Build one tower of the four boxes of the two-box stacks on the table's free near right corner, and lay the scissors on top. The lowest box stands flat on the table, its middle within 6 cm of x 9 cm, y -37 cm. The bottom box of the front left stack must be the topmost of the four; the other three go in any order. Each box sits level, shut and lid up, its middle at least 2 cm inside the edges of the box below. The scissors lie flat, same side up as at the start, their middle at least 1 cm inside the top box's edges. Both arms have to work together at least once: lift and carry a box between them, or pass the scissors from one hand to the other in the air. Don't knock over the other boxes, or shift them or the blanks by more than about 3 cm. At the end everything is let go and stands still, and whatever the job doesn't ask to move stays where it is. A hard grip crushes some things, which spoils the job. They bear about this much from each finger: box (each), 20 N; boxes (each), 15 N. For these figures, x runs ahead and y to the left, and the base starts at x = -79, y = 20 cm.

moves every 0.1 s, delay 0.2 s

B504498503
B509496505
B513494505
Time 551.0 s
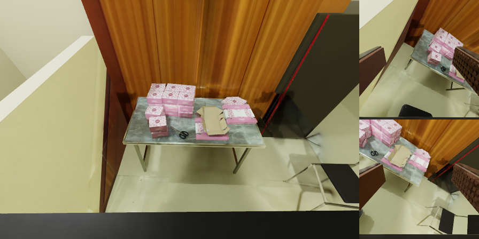C547 R621567328498561579586461532075 L365566325497563578588464532076 E500547

B517493506
B518492507
B518492507
B518492507
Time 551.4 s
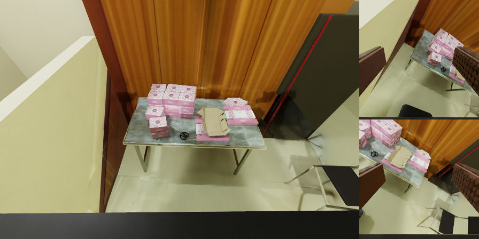C547 R621567328498561579586461532075 L365566325497563578588464532076 E500547

B517492507
B517492507
B517492507
B517492507
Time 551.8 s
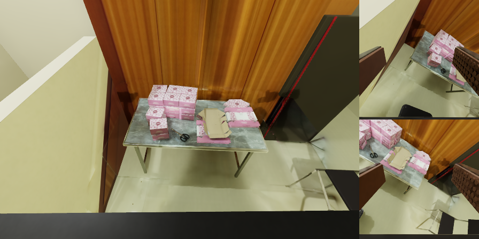C547 R621567328498561579586461533075 L365566325497563578588464532076 E500547

B518492507
B518491507
B518491507
B518491508
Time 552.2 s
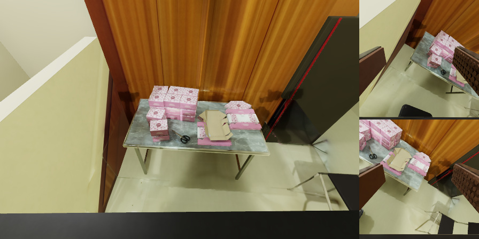C547 R621567328498561579586461533075 L365566325497563578588464532076 E500547

B517492508
B517492507
B517492507
B517492507
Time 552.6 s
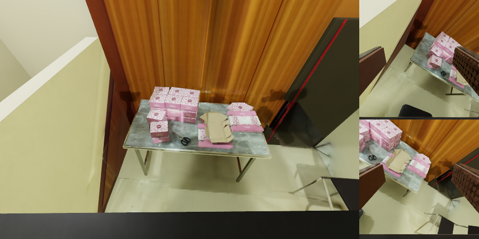C547 R621567328498561579586461533075 L365566325497563578588464532076 E500547

B518492507
B518492507
B518492507
B518492508
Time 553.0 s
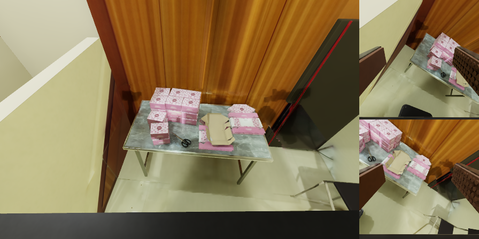C547 R621567328498561579586461533075 L365566325497563578588464532076 E500547

B517491507
B517491507
B517491507
B517492507
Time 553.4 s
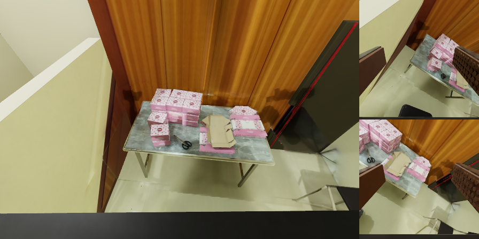C547 R621567328498561579586461533075 L365566325497563578588464532076 E500547

B518492507
B518492507
B518492507
B517492507
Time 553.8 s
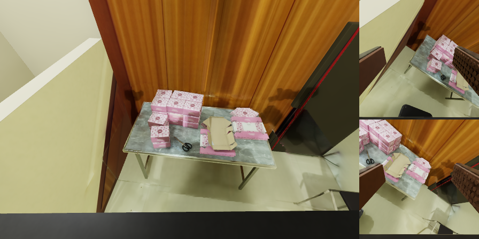C547 R621567328498561579586461533075 L365566325497563578588464532076 E500547

B517492507
B517492508
B517492508
B517491507
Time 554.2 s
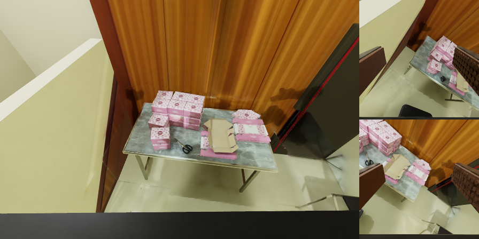C547 R621567328498561579586461533075 L365566325497563578588464532076 E500547

B517491507
B518491507
B518492507
B518492507
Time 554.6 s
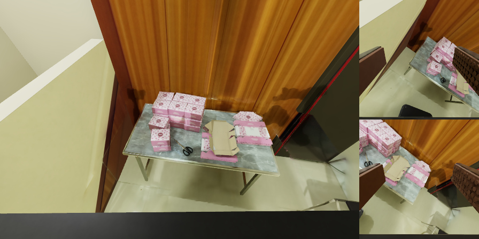C547 R621567328498561579586461533075 L365566325497563578588464532076 E500547

B517492507
B517492507
B517492507
B517492507
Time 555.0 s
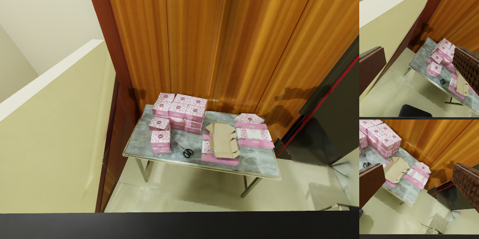C547 R621567328498561579586461533075 L365566325497563578588464532076 E500547

B517492507
B517491507
B517491507
B518491507
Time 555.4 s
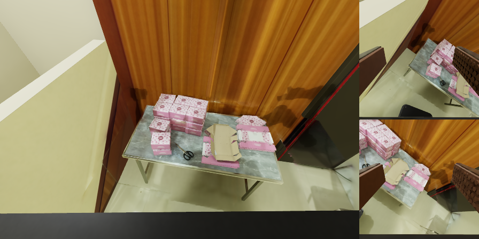C547 R621567328498561579586461533075 L365566325497563578588464532076 E500547

B518492508
B518492508
B517492507
B517492507
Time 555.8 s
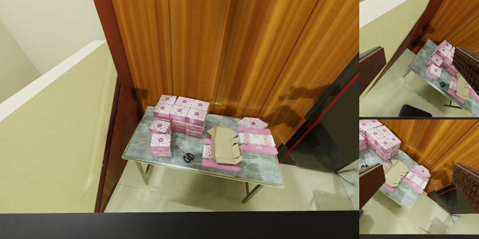C547 R621567328498561579586461533075 L365566325497563578588464532076 E500547

B517492507
B517492507
B517491507
B517491507
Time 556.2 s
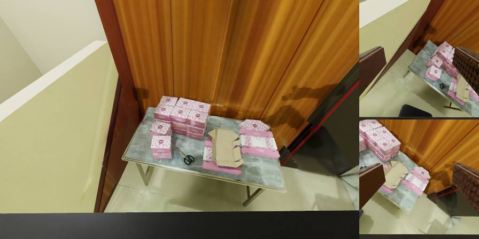C547 R621567328498561579586461533075 L365566325497563578588464532076 E500547

B518491507
B518492507
B518492507
B517492507
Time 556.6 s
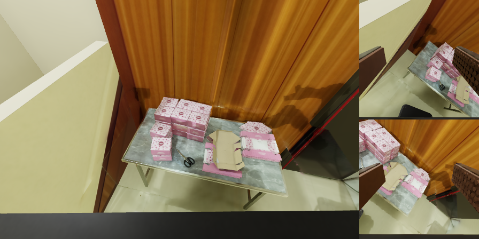C547 R621567328498561579586461533075 L365566325497563578588464532076 E500547

B517492507
B517492507
B517491507
B517491507
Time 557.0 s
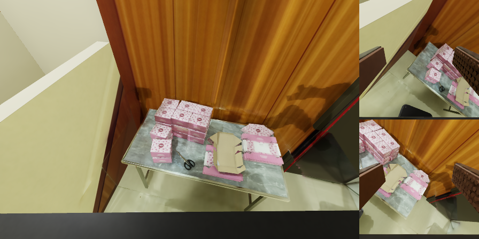C547 R621567328498561579586461533075 L365566325497563578588464532076 E500547

B517491508
B517492508
B517492507
B517492507
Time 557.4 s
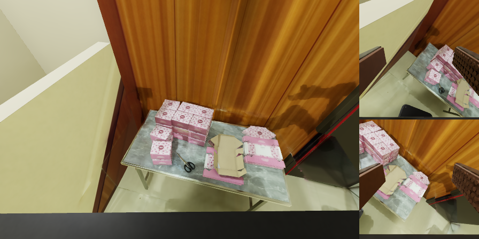C547 R621567328498561579586461533075 L365566325497563578588464532076 E500547

B518492507
B518491507
B518491507
B517491507
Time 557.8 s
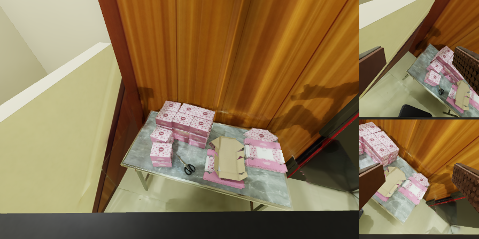C547 R621567328498561579586461533075 L365566325497563578588464532076 E500547

B517492507
B517492507
B517492507
B517492507
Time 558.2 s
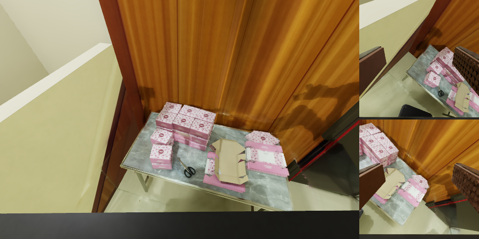C547 R621567328498561579586461533075 L365566325497563578588464532076 E500547

B517491508
B517491508
B517491507
B517492507
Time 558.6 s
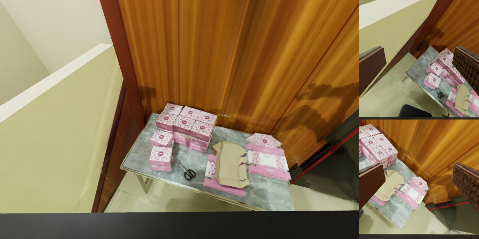C547 R621567328498561579586461533075 L365566325497563578588464532076 E500547

B517492507
B513494505
B508495503
B504497502
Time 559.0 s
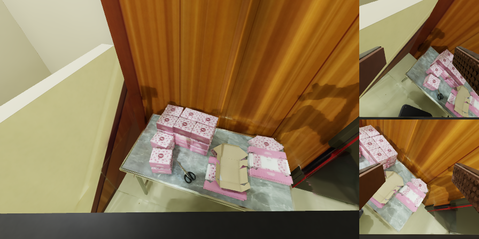C547 R621567328498561579586461533075 L365566325497563578588464532076 E500547

hold
hold
hold
hold
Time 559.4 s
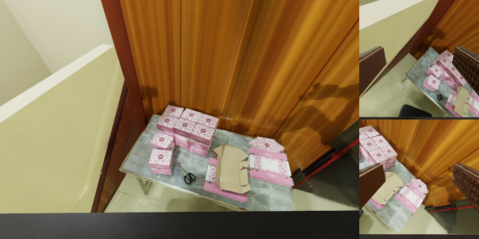C547 R621567328498561579586461533075 L365566325497563578588464532076 E500547

L499499500
L497498501
L495496503498500501500
L492494504497501501500
L490492505497501501500
L489490507496501501500
L489489509495501502500
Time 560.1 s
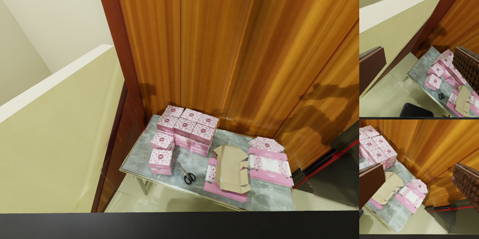C547 R621567328498561579586461533075 L362564327497565576588466532076 E500547

L490488512494501501500
L492488515493501501500
L495487519493501501500
L499487524492501500500
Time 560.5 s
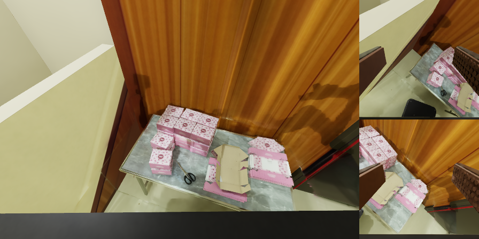C547 R621567328498561579586461533075 L358558332498571571589469533076 E500547

L503490529491501499500
L508494534490501498500
L514499539490501497500
L520506544489501497500
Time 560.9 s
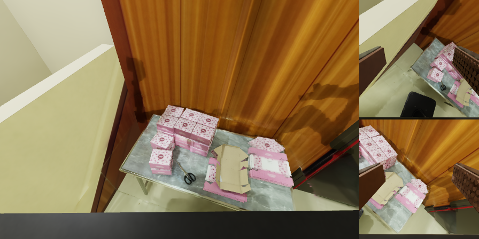C547 R621567328498561579586461533075 L360553347502580560589471535076 E500547

L524514548488500496500
L529525551488499495500
L533537554487497494500
L536549554487496493500
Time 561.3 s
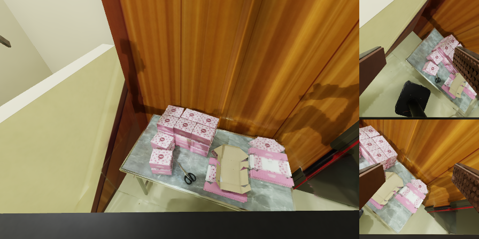C547 R621567328498561579586461533075 L371561370508588546586470541076 E500547

L538562552487496493500
L539575548486494493500
L539587542486492492500
L539597534487492492500
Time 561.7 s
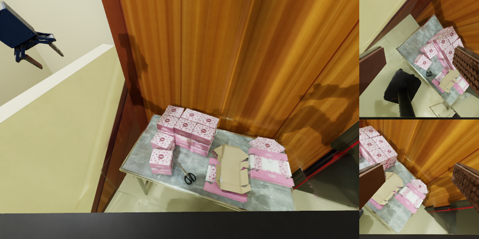C547 R621567328498561579586461533075 L388588392517594530578469555076 E500547

L536606525487491493500
L535612515487489493500
L533617503488488494500
L529618492488488495500
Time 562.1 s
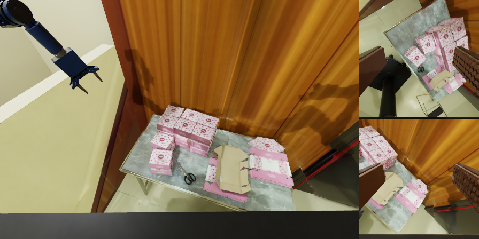C547 R621567328498561579586461533075 L401627403524595518566470569076 E500547

L525617481488488495500
L522612472489487496500
L518606464490487497500
L516598458490487497500
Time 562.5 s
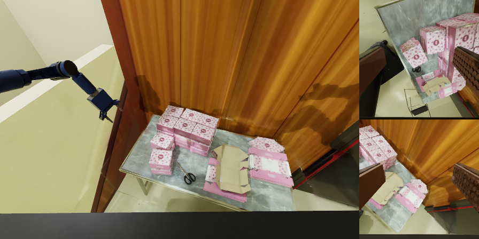C547 R621567328498561579586461533075 L413683396529595507546479587076 E500547

L514590453491488498500
L511580452492489499500
L509569453493490500500
L508557457494491500500
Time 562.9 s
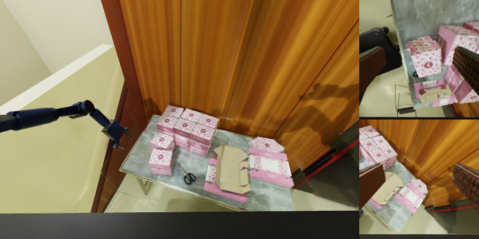C547 R621567328498561579586461533075 L418716380531595502530488595076 E500547

L506546461495492500500
L504535468496494500500
L502524476497496500500
L501513486
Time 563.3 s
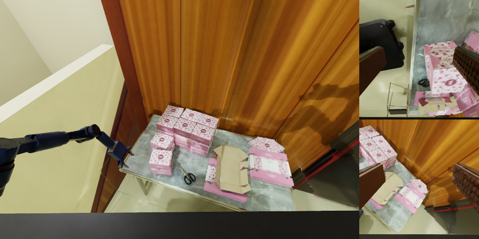C547 R621567328498561579586461533075 L420738362531595498517496598076 E500547

L501504495
hold
hold
hold
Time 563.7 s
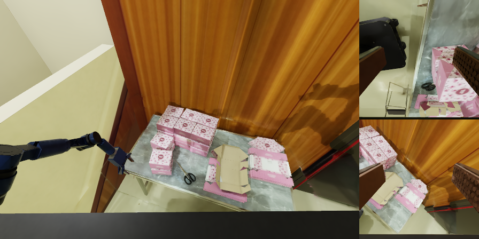C547 R621567328498561579586461533075 L420741360531595498516497599076 E500547

hold
R501498501
R506496503500501499500
R512494506500503498500
R516491510500505497500
R521487513500505496500
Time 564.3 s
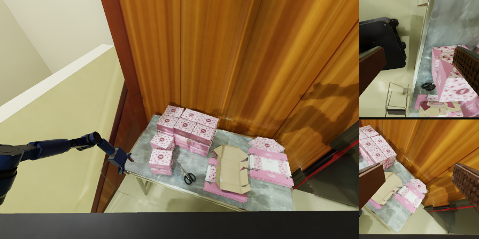C547 R624564330501561579586459530075 L420741360531595498516497599076 E500547

R525484516501506495500
R527481520501507494500
R528478524501507492500
R528475529501507490500
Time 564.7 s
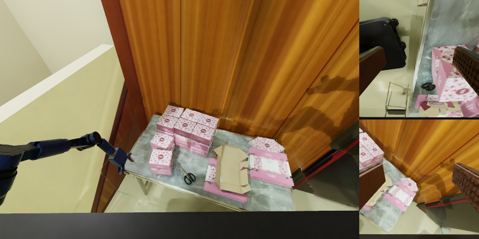C547 R635557338514559580585452521075 L420741360531595498516497599076 E500547

R527474534501506490500
R523473540501505488500
R517473546501504487500
R510477552501502486500
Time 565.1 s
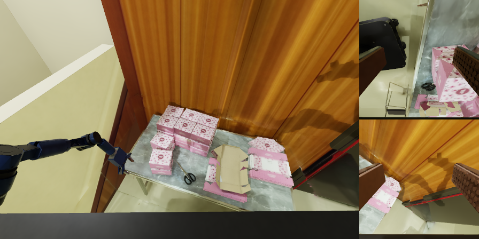C547 R646546352529554579579440512075 L420741360531595498516497599076 E500547

R503482558500500485500
R494489564500498485500
R483499570500496485500
R473512573498494485500
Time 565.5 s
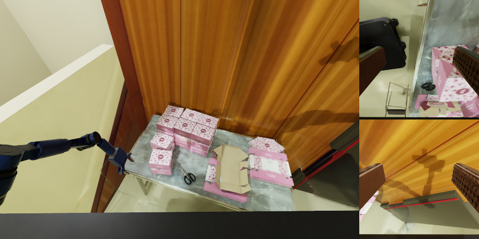C547 R648537378540544580565424509075 L420741360531595498516497599076 E500547

R464526575497491486500
R454543575496489487500
R446561570495487488500
R438579563494485489500
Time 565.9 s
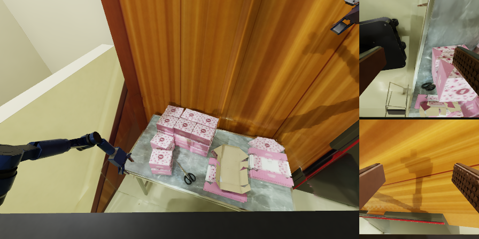C547 R633546410538537584546413518075 L420741360531595498516497599076 E500547

R432596553492484491500
R427611540491483493500
R424623524490482495500
R423632506488482497500
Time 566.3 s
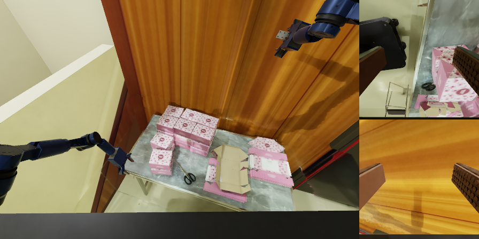C547 R600591436520542588525411537075 L420741360531595498516497599076 E500547

R423635489487483499500
R424636472487483500500
R427631456487483502500
R429625441486484503500
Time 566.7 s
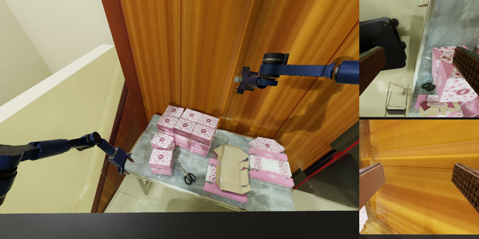C547 R567648430497558582511419558075 L420741360531595498516497599076 E500547

R433615431487486504500
R437604424487487505500
R442591419487488506500
R447577419488490506500
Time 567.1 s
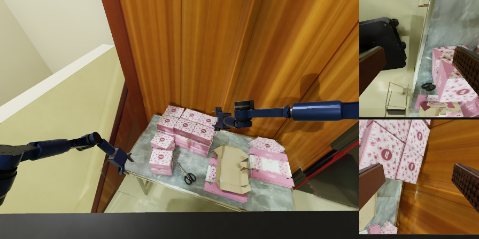C547 R539696400477571566502432574075 L420741360531595498516497599076 E500547

R453564423489492505500
R459551429490493505500
R466539438492494505500
R474529450493496504500
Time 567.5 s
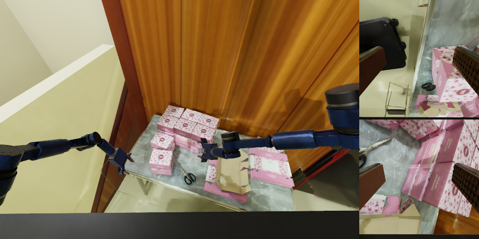C547 R520722369463578551497444583075 L420741360531595498516497599076 E500547

R482520464495497502500
R490510480498498501500
R496503492
hold
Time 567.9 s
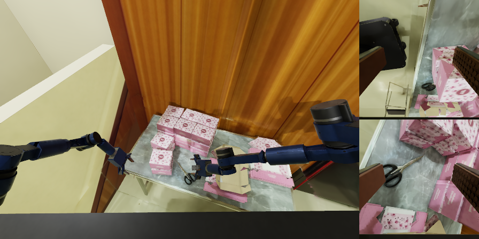C547 R514729356459579545495449586075 L420741360531595498516497599076 E500547

hold
hold
hold
R498503502500500500460 L499506503496501499474
R498503502500500500460 L500504503494502499474
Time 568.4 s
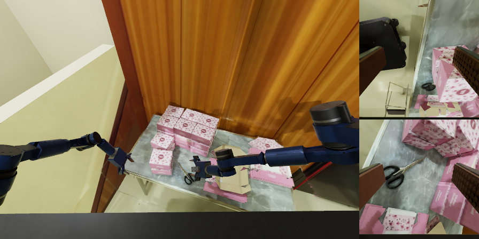C547 R514729356459579545495449586075 L420741360531595498516497599076 E500547

R497506502499500501460 L504504504496501499483
R498505503500500501461 L502505505495502498500
R497508505501500500478 L499502502497500498500
R495512505502500501493 L500498499500499498500
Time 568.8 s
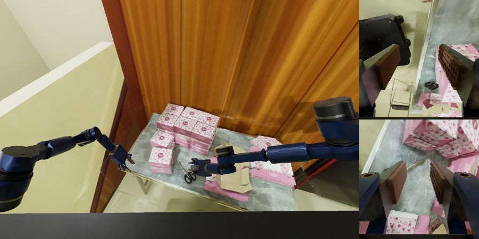C547 R512723356458579544496450586015 L419735360532594490518505598049 E500547

R495512505 L500496497502500498500
R495507502501499501505 L500494496502500498500
R496504501501500500500 L500496497
R496507502501501500500 L500497499502499499500
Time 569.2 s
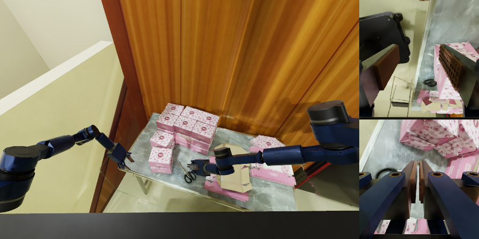C547 R511729359457577546497448585003 L422735360536593491519503598049 E500547

R493511505502501501500 L497497499503499498500
R494513506 L496499500503499499500
R494511504502500501500 L498500499
R495511504 L500501501502499498500
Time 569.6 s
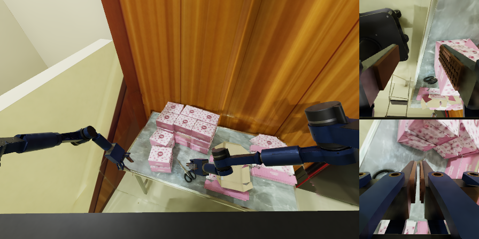C547 R509726361457576549498445584003 L422727358538592494517499599049 E500547

R495512505502500501500 L502501502503499497500
R494513505 L501502501
R495510503502500501500 L501503501501499499500
R495510504 L502504503502499498500
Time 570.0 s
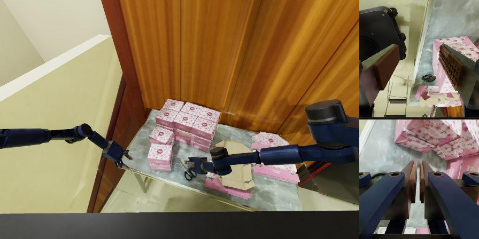C547 R507723363456574551499443582003 L423720359541591497516496599049 E500547

R494512504502500501500 L503505504503499498500
R493513505 L503507505503499498500
R496509503 L502505503
R496509504502500501500 L503506504502500499500
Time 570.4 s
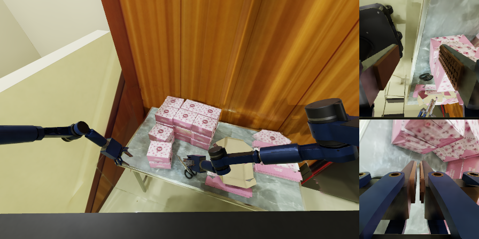C547 R504720365455572553500441581003 L424714360543590501515492599049 E500547

R494511505 L506507506503499498500
R493513505502500501500 L506510506502499498500
R496508503 L503507504
R497508502501500500500 L503507505501499499500
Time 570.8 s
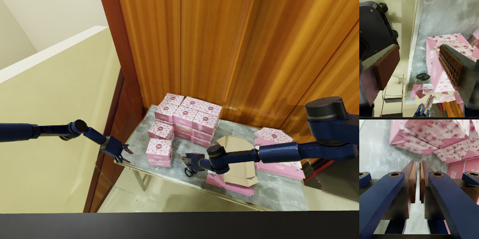C547 R502716366455570555501439579003 L426710362545589504514489598049 E500547

R495509503502501501500 L506508507502499498500
R495511504 L506511507503499498500
R496509502 L504509505
R496507503502500501500 L504509505501500499500
